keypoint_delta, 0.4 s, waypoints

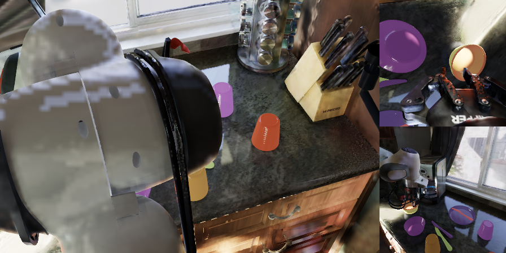R -271 752 613, -25 97 -3, -96 -26 -11, 44. Camera 860, 0 72 69, 100 0 0

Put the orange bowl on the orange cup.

R487542501499500499499500498
